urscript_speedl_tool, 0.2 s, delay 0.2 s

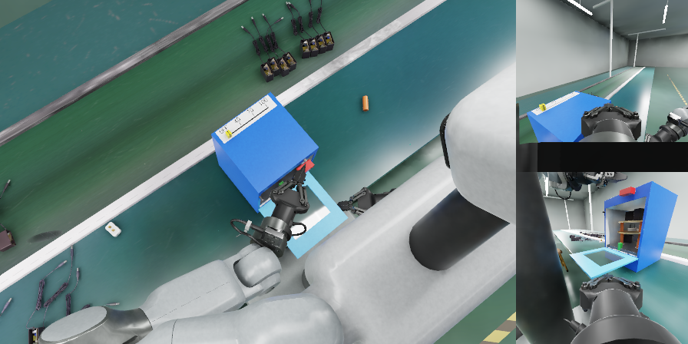R 230 1205 249, -95 31 -5, -5 1 100, 0. L 123 953 297, 39 26 88, 92 -1 -40, 0. Camera 1242, 1 96 28, 100 -1 0

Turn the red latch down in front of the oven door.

speedl(in_tool([0.092, 0.009, -0.026, 0.00, 0.05, 0.01]), a=5) # right
rq_move(255) # right
speedl(in_tool([0.000, 0.000, 0.000, 0.00, 0.00, 0.00]), a=5) # left
rq_move(255) # left
